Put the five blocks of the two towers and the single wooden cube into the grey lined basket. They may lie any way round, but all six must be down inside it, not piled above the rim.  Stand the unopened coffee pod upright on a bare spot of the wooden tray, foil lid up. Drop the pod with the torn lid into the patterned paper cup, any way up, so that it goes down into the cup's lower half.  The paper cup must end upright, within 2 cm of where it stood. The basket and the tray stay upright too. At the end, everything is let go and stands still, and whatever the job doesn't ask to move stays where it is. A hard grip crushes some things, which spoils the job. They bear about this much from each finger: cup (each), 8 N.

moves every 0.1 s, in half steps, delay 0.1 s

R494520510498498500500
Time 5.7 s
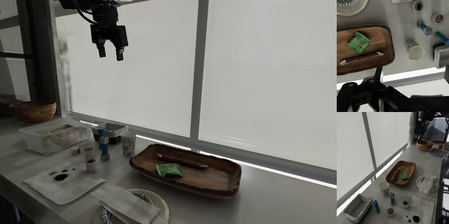C513 R455497407502597526418487556088e393442287

R486540522
R478564536496494498500
R474578546496494498500
R471578548496494498500
R473578548496494498494
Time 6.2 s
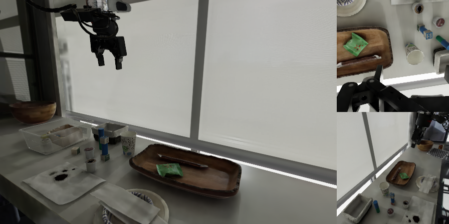C513 R452507412502597523416489554088e394441291

R473578548498494498494
R473578548498496498500
R471580548498496498500
R471580548496496498500
R471578548496496498500
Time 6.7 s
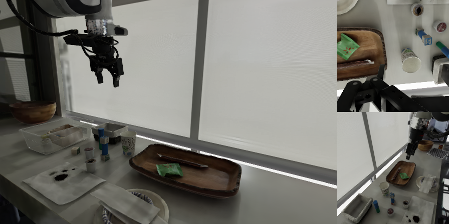C513 R446523420502598520414491550082e398439298

R473580550496494498495
R473580550496494498495
R475580550496494496500
R475580550496496496500
R475582550496494496500
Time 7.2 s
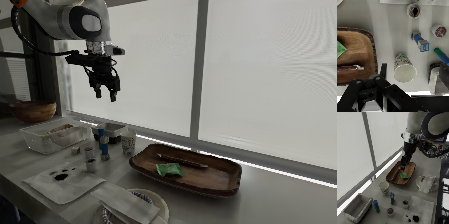C513 R441538428501598517412493546077e402438309

R477580550496494496500
R477582550496494496495
R477580552494494496495
R477578554494494496500
R477576560496494496500
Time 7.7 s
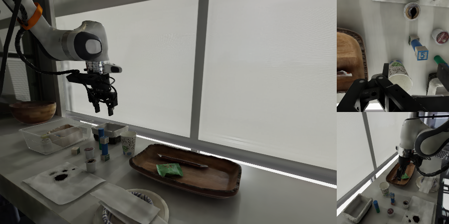C513 R436554435502599514409496542072e407439322

R477578562496494496500
R477576562496496496500
R483554550
R485548548498498498495
R490540544498498498495
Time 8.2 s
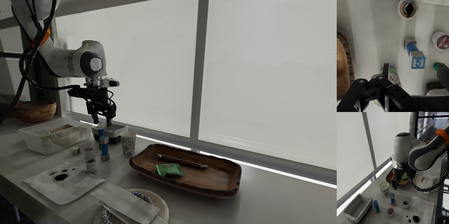C513 R431568442503599511408498539070e412442334

R490536542
R490534540500498498500
R490530536500498498500
R494520528
R496514526
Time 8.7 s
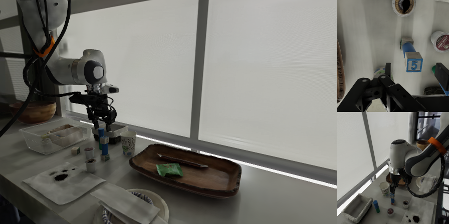C513 R429575447502599510407499537067e415445342

R498510524500498498500
R496510524
R496512524
R496514524
R496514522
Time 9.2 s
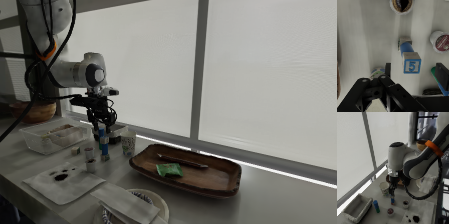C513 R428577448502600509407499536067e416447344

R498508520
R500504518
R502500516
R502498514
R502496514
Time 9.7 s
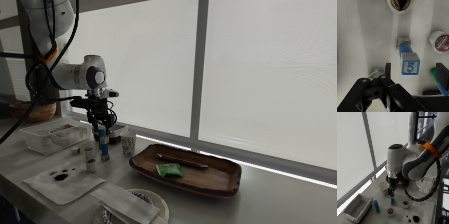C513 R428578449502600509407499536067e416448346

R502496514
R502498512
R500500508
hold
hold
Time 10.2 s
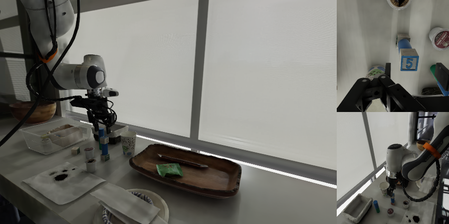C513 R428578451503599510407499537067e416448347

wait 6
R502514500
R504526502
R504534504500498498500
R502536506
R500534506
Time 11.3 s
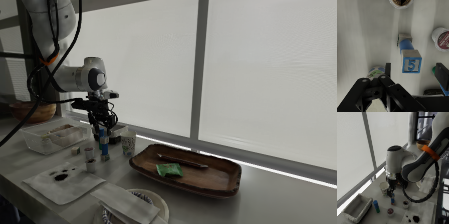C513 R428582451504599510407500536067e417449349

R500528506
R502520508
R502518508
R502518506
R500520506
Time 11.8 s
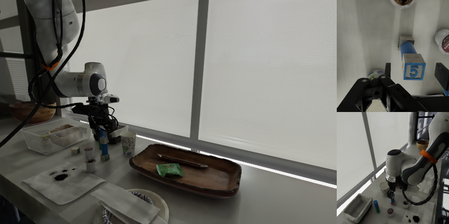C513 R429586451504599510407501536067e418451351

R500516504
R500510504
R500504504
R500502504
R500500504
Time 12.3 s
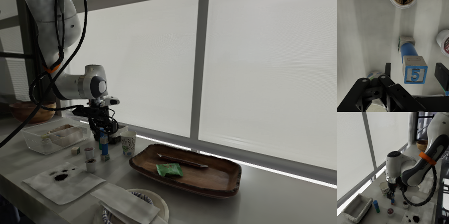C513 R429588452504599510407500536067e418452353

hold
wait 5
R500500500500500500460
R500500500500500500460
R500500500500500500460
R500500500500500500460
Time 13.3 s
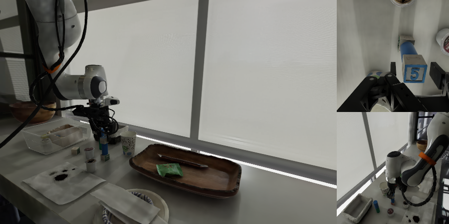C513 R429588452504599510407500536039e418452353

R500500500500500500460
R500500500500500500466
R500500500498500500470
R500500500498500500470
R500500500498500500470
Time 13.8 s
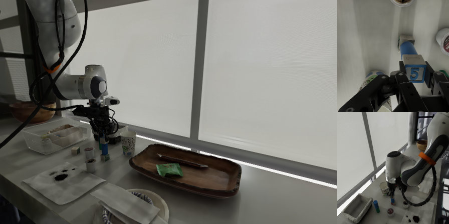C513 R429588452504599510407500536029e418452353

hold
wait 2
R500500496
R500500496
hold
hold
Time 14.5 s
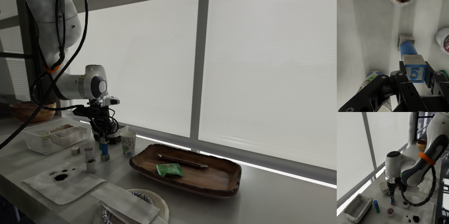C513 R429588452504599509407500536029e418452353

hold
R498478506
R496456516
R490448544
R481444566
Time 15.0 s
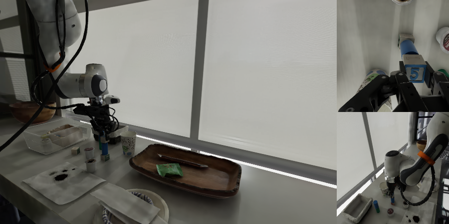C513 R429584455505599509407502536029e418453354

R473450582502502502490
R469462592
R469476598500504504490
R471486602500504506490
R479494582500504506490
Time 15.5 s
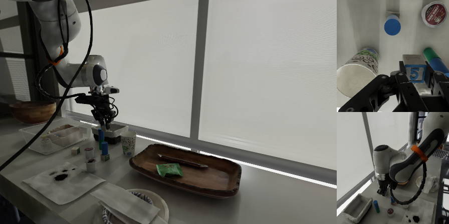C513 R425576469506599509407502537029e417455358

R479496584
R479494590
R475490600500504504490
R479492584
R479496588
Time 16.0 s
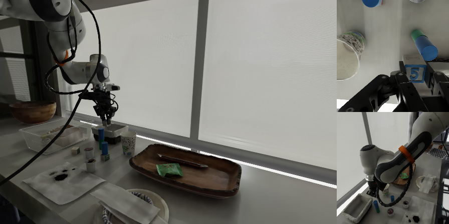C513 R421574483505600508408501539029e417463367

R481500592
R479500604500502502490
R485502586
R487512584
R489518576
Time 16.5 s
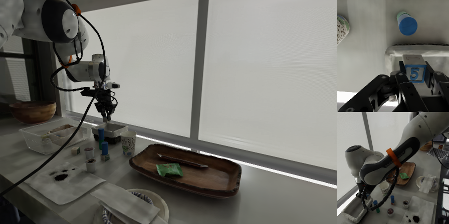C513 R417574496504600507408501539029e415474376

R491520572
R491520566
R493516560
R496510546
R500512536
